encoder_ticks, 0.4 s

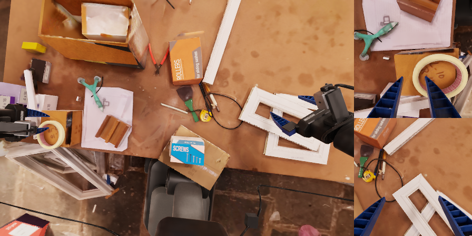R joints -40 -92 45 -115 95 -45 92, 409 -282 228, 40 29 -87, 57 -82 0, 102. L joints -30 82 -40 -43 -67 -79 39, 284 571 150, 1 -26 -97, -100 1 -1, 40. Camera 356 73 728, -3 0 -100, 8 -100 0
1596,1005,2559,739,3134,1538,3098,102,1702,2986,1589,1555,1280,1153,2495,40

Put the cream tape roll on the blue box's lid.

1596,1005,2559,739,3134,1538,3098,102,1678,2920,1576,1642,1256,1163,2536,0
